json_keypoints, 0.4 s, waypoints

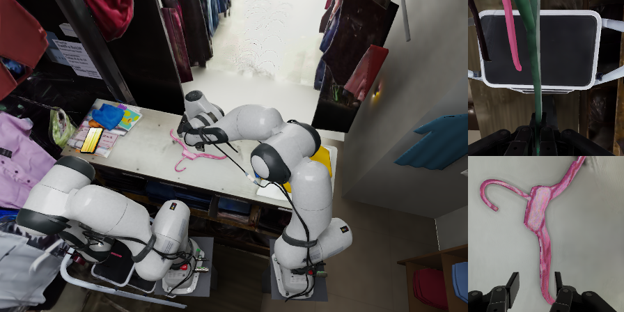R 497 184 111, -2 1 -100, 99 -17 -2, 46. L 77 601 -126, -3 -7 -100, 96 -27 -1, 7. Camera -171 -3 1184, 50 3 -87, 3 -100 -1
{"right": {"points": [499.0, 182.9, 230.5, 464.3, 189.6, 111.2, 529.4, 178.4, 109.9]}, "left": {"points": [79.9, 609.2, -6.6, 89.8, 597.5, -126.3, 63.9, 604.7, -126.2]}}

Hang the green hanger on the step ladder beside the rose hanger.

{"right": {"points": [507.5, 190.2, 221.5, 474.6, 195.1, 101.4, 540.4, 185.1, 101.5]}, "left": {"points": [83.6, 623.9, -66.0, 95.1, 625.5, -185.9, 75.8, 631.0, -186.0]}}
